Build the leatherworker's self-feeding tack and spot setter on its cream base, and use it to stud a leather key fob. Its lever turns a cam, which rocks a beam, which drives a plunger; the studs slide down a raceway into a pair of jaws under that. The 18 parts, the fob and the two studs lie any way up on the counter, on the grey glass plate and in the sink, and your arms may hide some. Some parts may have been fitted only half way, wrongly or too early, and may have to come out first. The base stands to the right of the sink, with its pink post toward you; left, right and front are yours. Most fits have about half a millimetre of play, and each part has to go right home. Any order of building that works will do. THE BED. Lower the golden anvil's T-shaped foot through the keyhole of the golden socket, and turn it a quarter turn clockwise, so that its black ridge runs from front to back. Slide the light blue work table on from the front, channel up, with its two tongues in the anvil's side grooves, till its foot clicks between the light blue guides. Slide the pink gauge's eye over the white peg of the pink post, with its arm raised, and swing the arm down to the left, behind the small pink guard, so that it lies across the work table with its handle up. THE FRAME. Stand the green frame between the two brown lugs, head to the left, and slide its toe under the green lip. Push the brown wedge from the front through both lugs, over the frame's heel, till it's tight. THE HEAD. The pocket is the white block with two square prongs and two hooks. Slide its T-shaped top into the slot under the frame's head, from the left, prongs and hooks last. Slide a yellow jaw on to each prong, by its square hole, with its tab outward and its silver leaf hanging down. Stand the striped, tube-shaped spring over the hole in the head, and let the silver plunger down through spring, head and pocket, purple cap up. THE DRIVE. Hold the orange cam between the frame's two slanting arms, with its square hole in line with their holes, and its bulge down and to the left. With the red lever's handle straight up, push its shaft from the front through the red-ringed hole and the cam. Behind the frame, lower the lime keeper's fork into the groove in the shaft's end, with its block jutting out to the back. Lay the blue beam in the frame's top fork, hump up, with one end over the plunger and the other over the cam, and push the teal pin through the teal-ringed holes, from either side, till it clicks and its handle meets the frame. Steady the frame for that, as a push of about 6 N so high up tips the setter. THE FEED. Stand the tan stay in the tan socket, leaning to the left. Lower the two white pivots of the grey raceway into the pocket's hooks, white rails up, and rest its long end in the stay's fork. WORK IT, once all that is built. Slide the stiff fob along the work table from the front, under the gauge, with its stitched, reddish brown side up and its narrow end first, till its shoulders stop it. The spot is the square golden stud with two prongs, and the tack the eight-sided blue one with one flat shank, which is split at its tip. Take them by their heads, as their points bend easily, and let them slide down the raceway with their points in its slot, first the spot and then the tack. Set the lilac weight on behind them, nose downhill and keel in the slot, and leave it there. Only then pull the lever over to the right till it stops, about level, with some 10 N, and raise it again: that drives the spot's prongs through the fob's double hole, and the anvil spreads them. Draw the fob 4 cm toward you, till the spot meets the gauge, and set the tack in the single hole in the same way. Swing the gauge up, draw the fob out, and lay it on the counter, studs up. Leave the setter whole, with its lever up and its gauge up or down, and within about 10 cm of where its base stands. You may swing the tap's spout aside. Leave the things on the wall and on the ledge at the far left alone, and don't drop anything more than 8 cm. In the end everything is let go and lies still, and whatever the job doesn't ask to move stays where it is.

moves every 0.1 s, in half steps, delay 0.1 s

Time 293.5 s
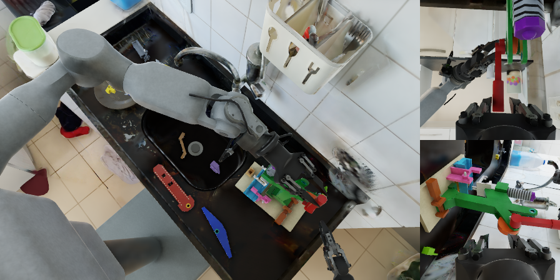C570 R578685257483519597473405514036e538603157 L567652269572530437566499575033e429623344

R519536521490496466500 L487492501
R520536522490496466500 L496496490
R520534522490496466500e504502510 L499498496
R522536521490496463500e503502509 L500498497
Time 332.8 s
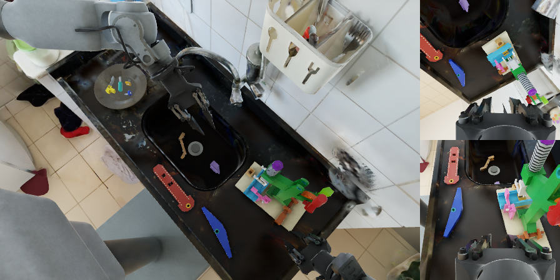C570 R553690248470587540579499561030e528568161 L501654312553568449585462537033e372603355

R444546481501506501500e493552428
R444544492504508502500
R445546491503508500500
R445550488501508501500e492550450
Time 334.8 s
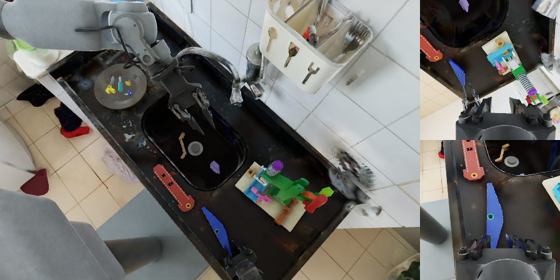C570 R516721242476586544586498550030e525598137 L501654312553568449585462537033e372603355

R489504502e493524487
R493502501e492522486
R496498504
hold
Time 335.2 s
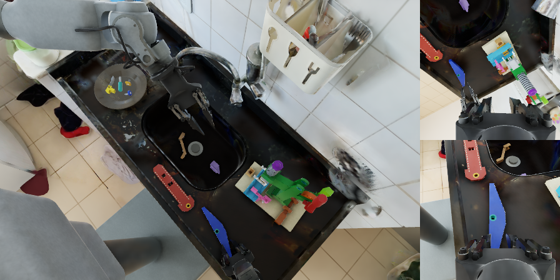C570 R515722243476587544586498550030e524601135 L501654312553568449585462537033e372603355

hold
hold
R491508519499502499522
R480514535497502500522
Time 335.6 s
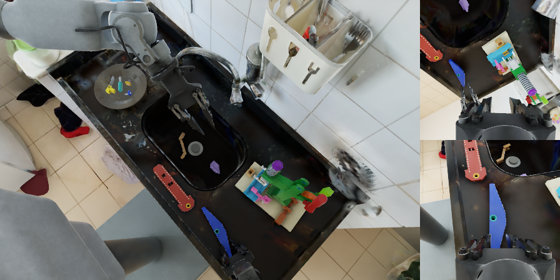C570 R515722244477587545587497550033e525601136 L501654312553568449585462537033e372603355

R469516526497498503516
R475522512
R487522512
R490522510
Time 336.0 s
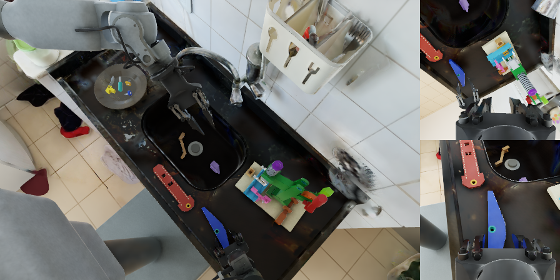C570 R511725249477587544587498549052e531598145 L501654312553568449585462537033e372603355

R491520508
R493514507
R495512507
R498508504
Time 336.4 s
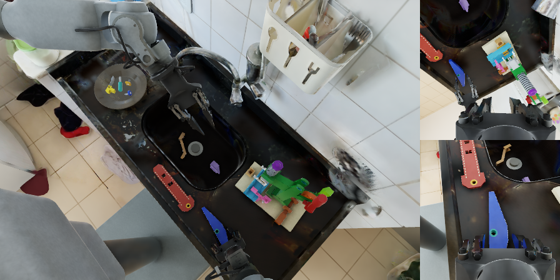C570 R510728251477587544587498550052e534598151 L501654312553568449585462537033e372603355

R499508501
R500510503
R498512504
R500510503
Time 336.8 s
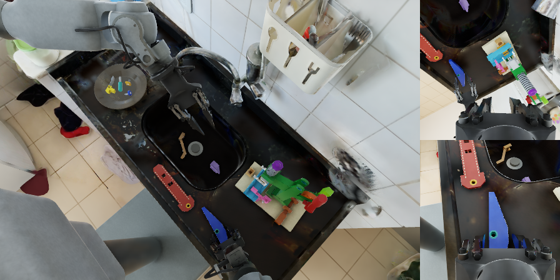C570 R509729252477587544587498550052e535598154 L501654312553568449585462537033e372603355

R500506500
hold
hold
hold
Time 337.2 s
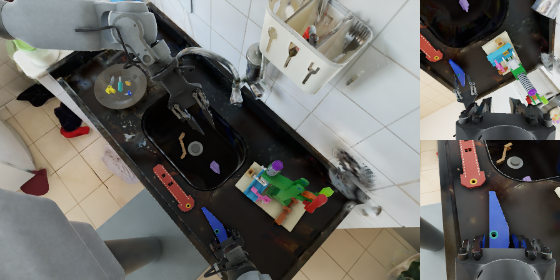C570 R509730252477587543587498550052e536598155 L501654312553568449585462537033e372603355

R501500501500500500460
R500500500500500500460
R500500500500500500460
R500500500500500500466
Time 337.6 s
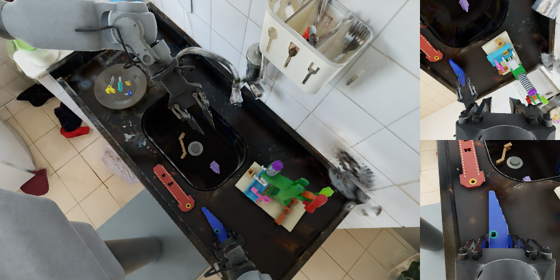C570 R509730252477587544587498550035e536598155 L501654312553568449585462537033e372603355

R500500500500500500466
R500500500500500500466
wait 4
R500492500 L499512496490490504495
R500484500 L497524491478480509495
R500464500 L495534486473476512500
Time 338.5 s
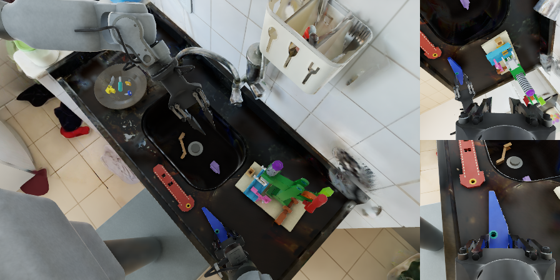C570 R509730252477587543587498550035e535598154 L502654312554566449583466543031e371604355

R500448500 L495536486473476512500
R503446527516498494490 L494536484474476510500
R505452550532496487490 L494536484474476510500
R499458552536494486490 L492534483473478512500
